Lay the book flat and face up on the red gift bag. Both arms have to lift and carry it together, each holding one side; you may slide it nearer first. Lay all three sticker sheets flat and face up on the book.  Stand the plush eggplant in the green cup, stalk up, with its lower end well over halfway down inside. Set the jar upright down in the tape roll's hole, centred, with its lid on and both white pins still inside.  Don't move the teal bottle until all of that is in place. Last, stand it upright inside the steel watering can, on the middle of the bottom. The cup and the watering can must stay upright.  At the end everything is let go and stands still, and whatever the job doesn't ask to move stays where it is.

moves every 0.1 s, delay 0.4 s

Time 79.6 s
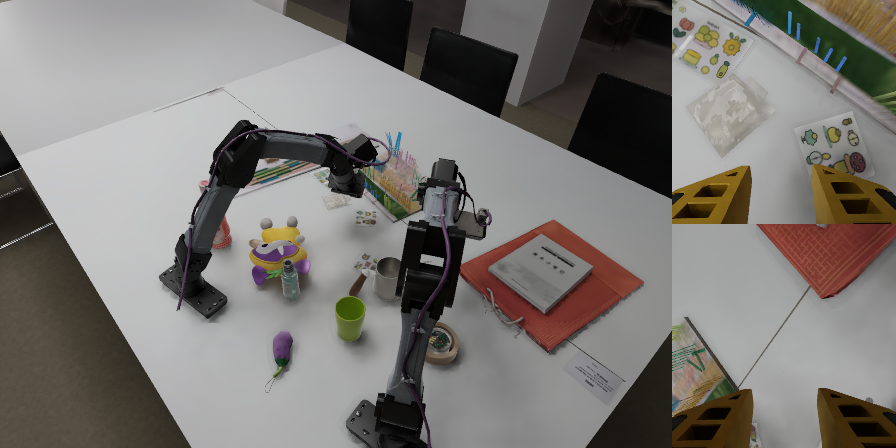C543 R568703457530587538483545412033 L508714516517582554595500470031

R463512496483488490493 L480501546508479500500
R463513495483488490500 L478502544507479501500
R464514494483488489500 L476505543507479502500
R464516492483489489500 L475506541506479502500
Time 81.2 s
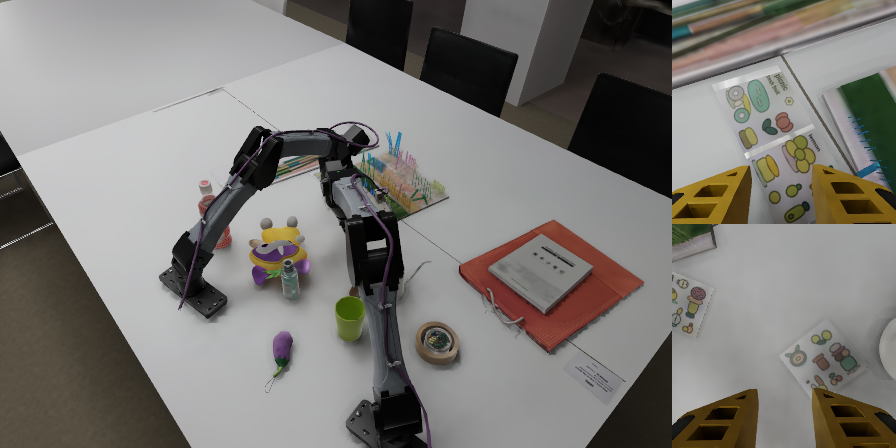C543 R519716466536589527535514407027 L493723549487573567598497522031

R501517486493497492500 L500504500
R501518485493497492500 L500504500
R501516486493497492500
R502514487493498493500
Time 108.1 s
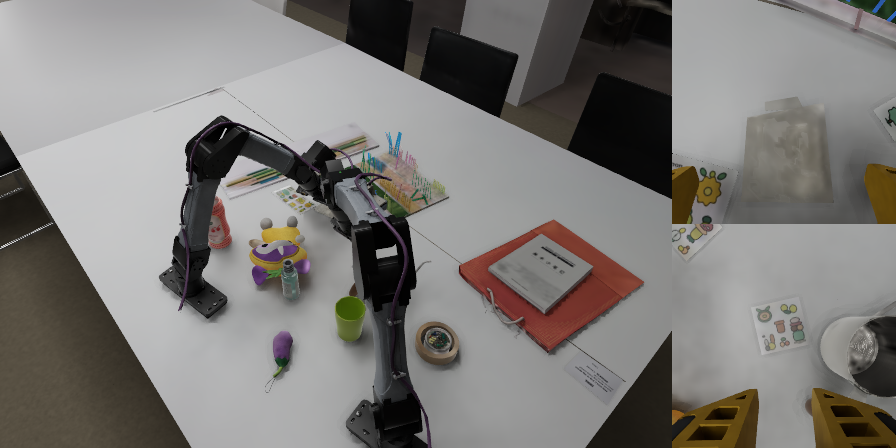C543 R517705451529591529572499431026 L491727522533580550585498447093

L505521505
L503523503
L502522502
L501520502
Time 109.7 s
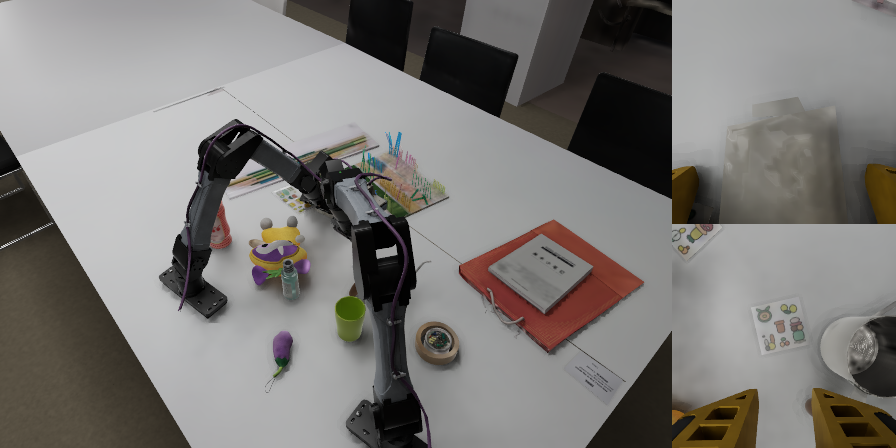C543 R517705451529591529572499431026 L493735524533580551585499447093

L498504497
L498504497
L498504497
L498504497
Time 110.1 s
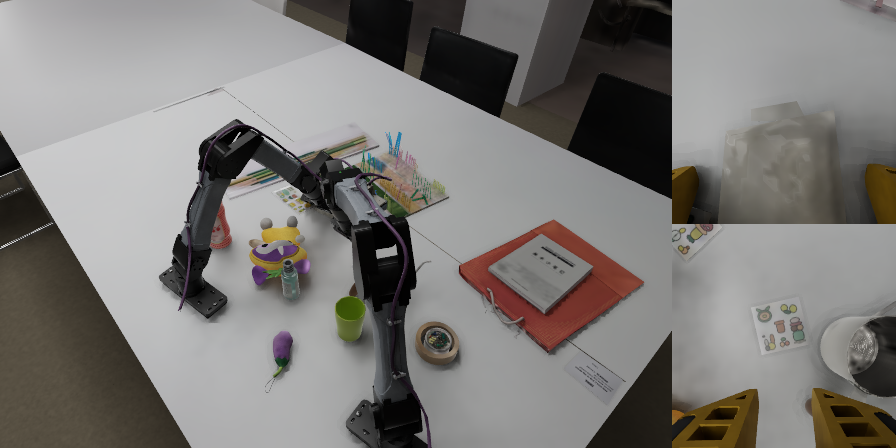C543 R517705451529591529572499431026 L494735524533579551585499447093

L498504497498500501468
L498504497499500501468
L497504496498500501483
L497504497498500501494
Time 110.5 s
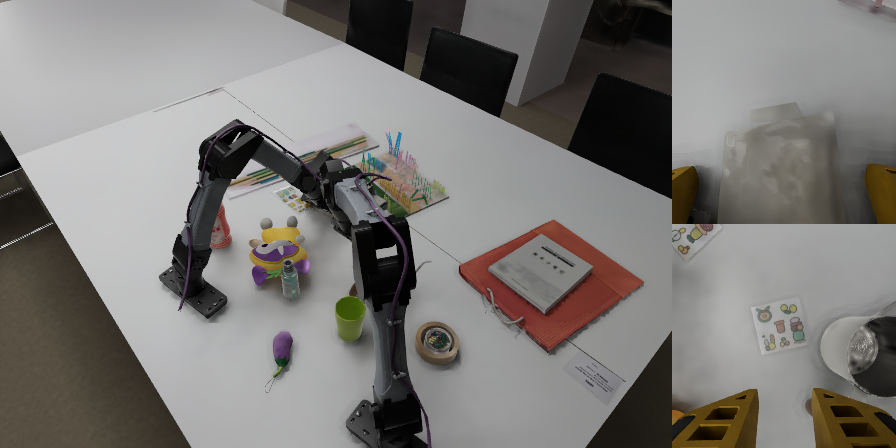C543 R517705451529591529572499431026 L494735524533579551585499447093

L497504497498499501494
L497504497499500501494
L498503497499500501504
L498503497
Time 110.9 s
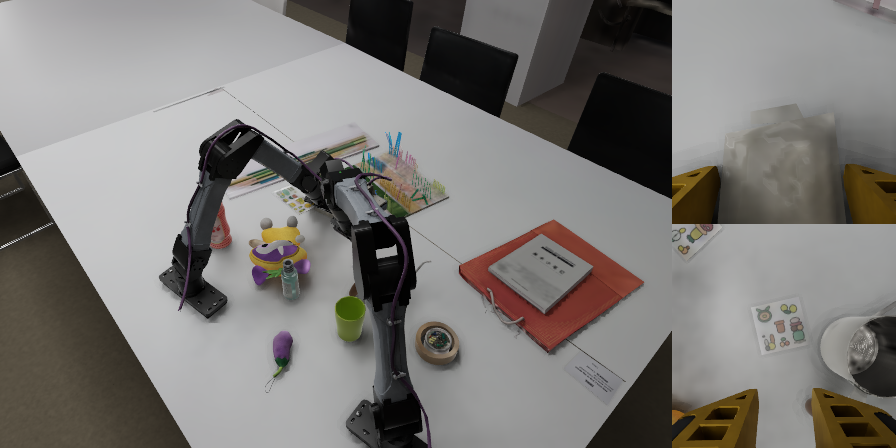C543 R517705451529591529572499431026 L494735525534579551584499447068

L497503498
L497503498
L497503498
L498503497
L498503498
L498503498
L497503498
L497503498
L497503498
L498503498
L498503497
L499496499
L499490500
L500486502499504501500
L502483504499509501500
L505482507500516501500
L507481511501523500500
L511481514502527499500
L514482517504529498500
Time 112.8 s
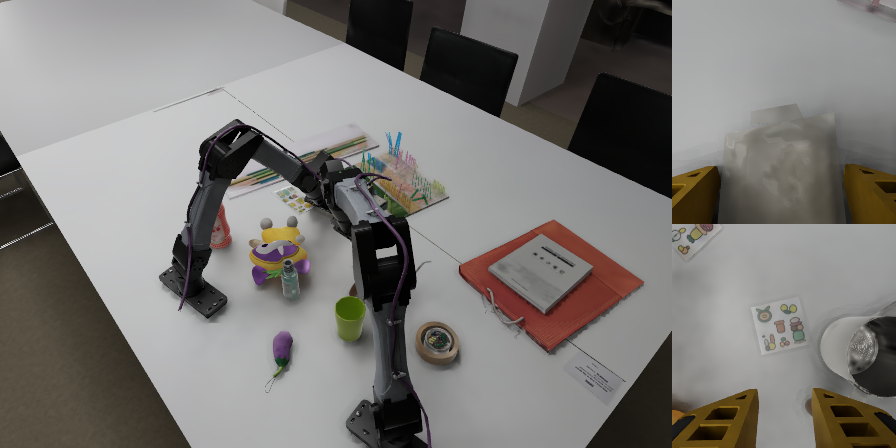C543 R517705451529591529572499431026 L494735524533580550584498446068

L517484519505530497500
L518484519506531496500
L517486517506529496500
L515488515505526496500
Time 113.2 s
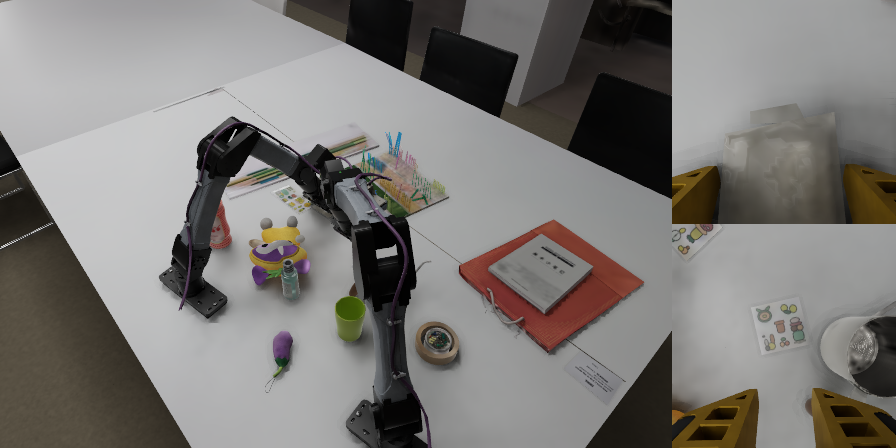C543 R517705451529591529572499431026 L494735526540584538572497431068

L513489513505521496500
L510492511505516497500
L508495509505511497500
L507495508505507498500
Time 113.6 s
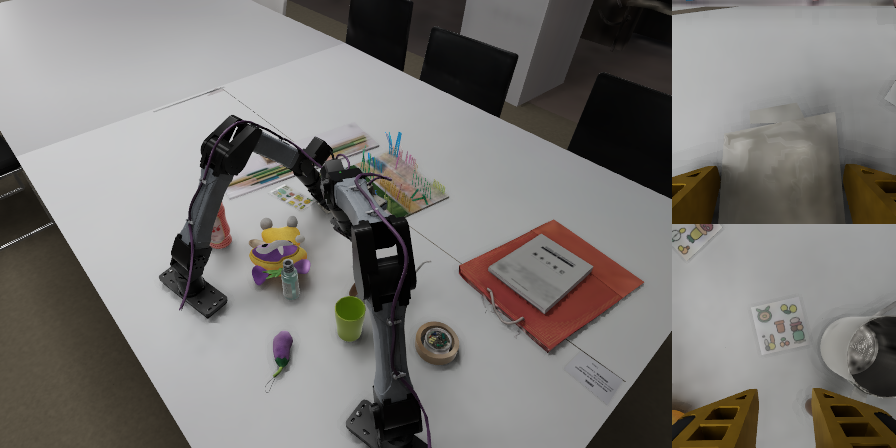C543 R517705451529591529572499431026 L497735529549583526553496416068

L506496509504504498500
L506498509504502498500
L505498509503501498500
L504498508503501498500
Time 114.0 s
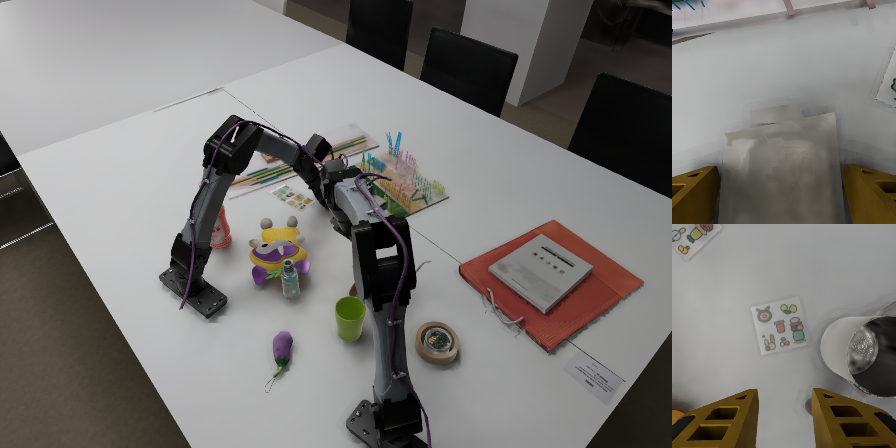C543 R517705451529591529572499431026 L500735531554582518538496407068

L504498508503501498500
L504498508503501498500
L504498508
L504498508
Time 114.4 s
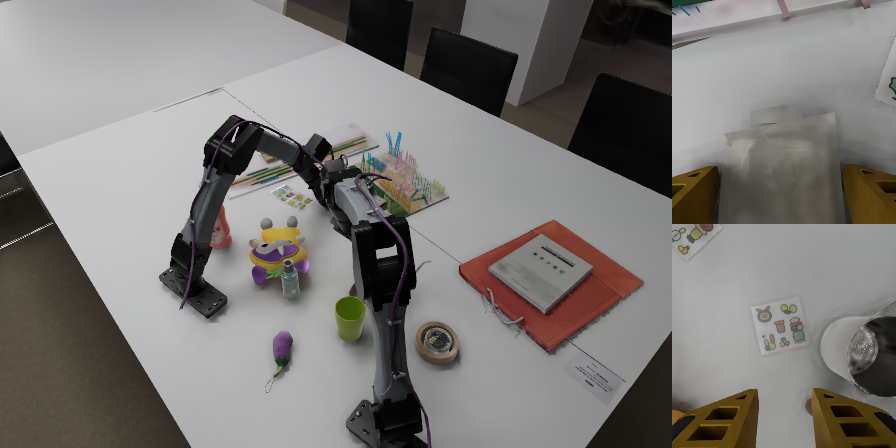C543 R517705451529591529572499431026 L500735531555582518535497407068

L504498507
L502498506
L502498506
L502498506
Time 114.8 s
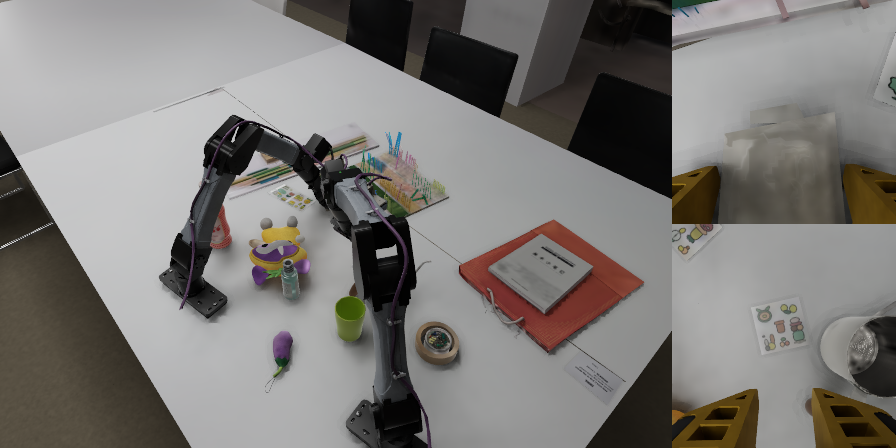C543 R517705451529591529572499431026 L500735531555582517535497406068

L502498505
L501498504
L500498503
L500498503
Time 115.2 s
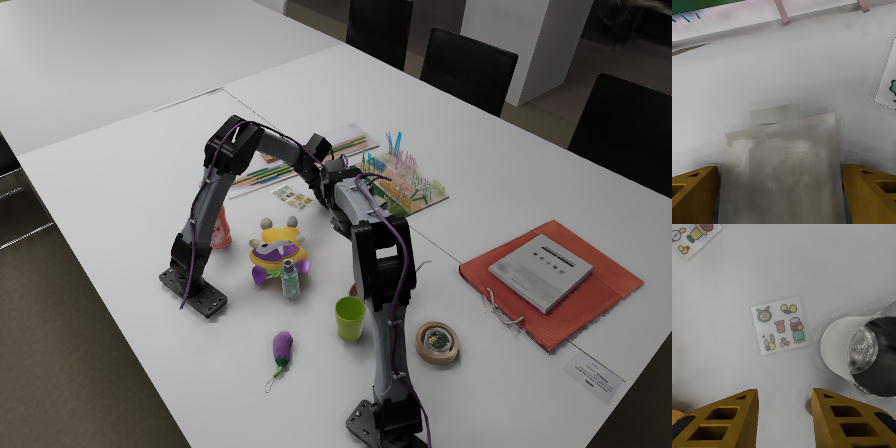C543 R517705451529591529572499431026 L501735532556581518534497406068

L500498502
L499498502
L499498502
L499498502
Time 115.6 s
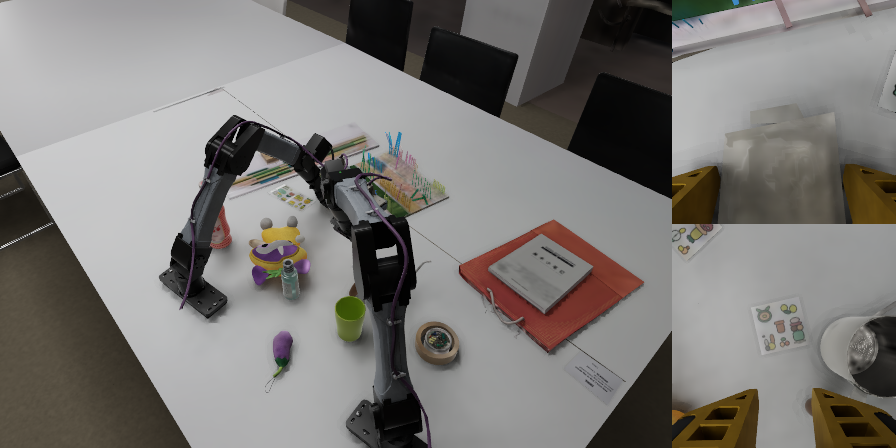C543 R517705451529591529572499431026 L501735532556581518534497406068

L499499502
L499498502
L499499502
L499499502
L499499502500499500519
L500499502500499500519
L499499501500499500513
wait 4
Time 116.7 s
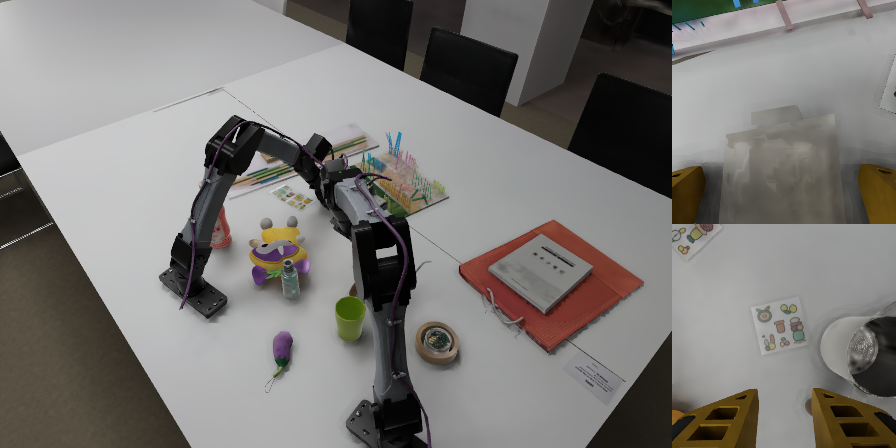C543 R517705451529591529572499431026 L502735533557580518534498406085

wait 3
R500503502500502500500 L499485500
R499506504500504500500 L499471500
R499509506500506499500 L495463501502504504500
R499511509500507499500 L492455502506508506500
R498513512500507499500 L488455502510515509500
R497516512500507498500 L486456502512520510500
R497519510499507498500 L484457503513524511500
R497520510498507497500 L483458503514525511500
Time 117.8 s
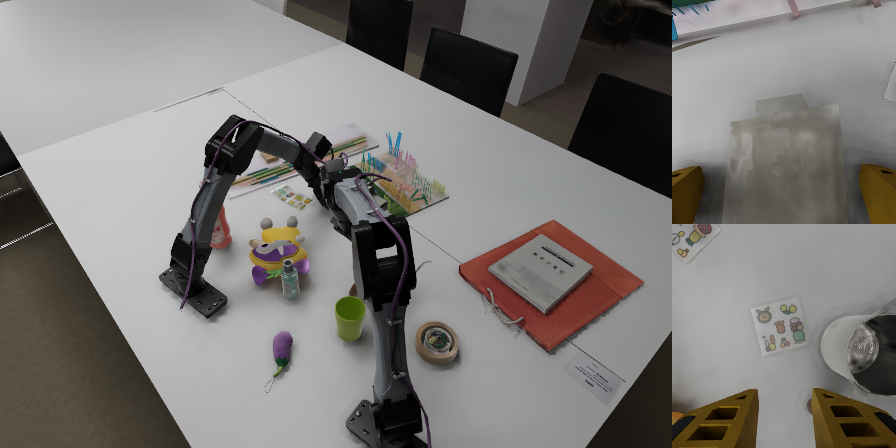C543 R517705451529591529570500429026 L499735533553583517535496406086

R497519511499507498500 L482460503513527512500
R497520510498507497500 L481463501512528512500
R497521507498507497500 L481464502511529511505
R496522507498507497500 L480468501510529511505
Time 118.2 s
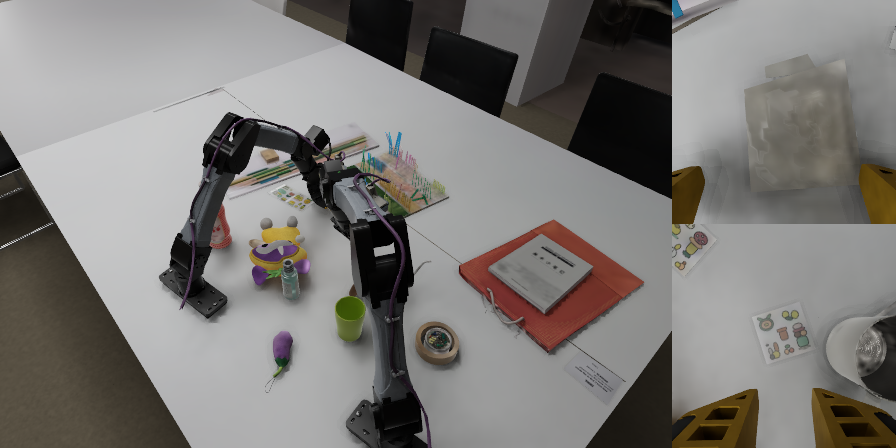C543 R517707453531591528565501424026 L493732534543589513523504403086

R496523505498507497500 L479472500508529512500
R495523505498507497500 L480474500507530512500
R494524505498507497500 L480476500505530512500
R494524505499507497500 L479481499503531512500
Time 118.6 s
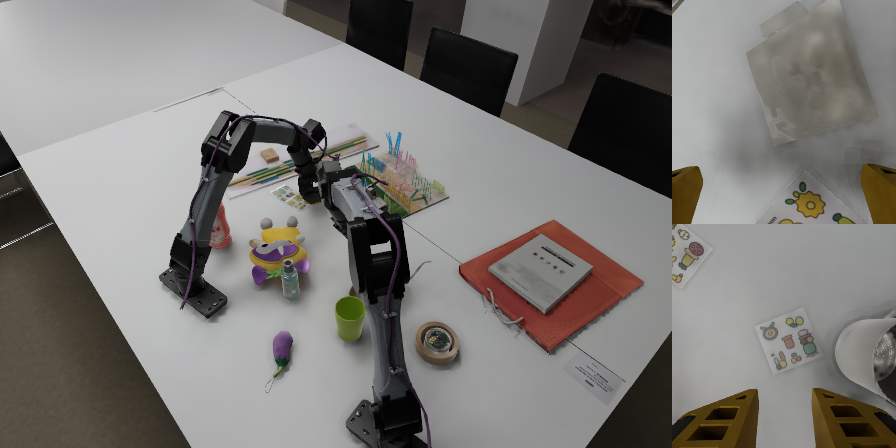C543 R518710456534590527560502420026 L487729535532594511500511401089

R494524504498507496500 L477487498501531512500
R494524504499507496500 L476493496499531513500
R495520503498505497500 L484496494498524510500
R495520501498504497500 L487494494497523509500
